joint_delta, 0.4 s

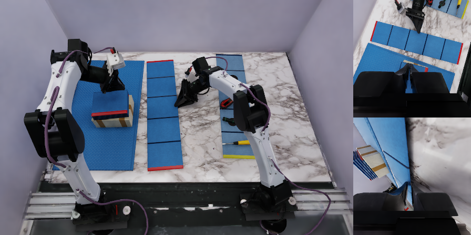R joints 21 147 121 -41 -41 30, 452 1 17, 2 72 -70, -2 -70 -72, 9. L joints 4 114 107 -64 53 68, 434 224 189, 23 -78 -59, -96 -29 1, 0. Camera -94 40 851, 49 -3 -87, -6 -100 0

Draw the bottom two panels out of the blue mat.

R506494489529498531491
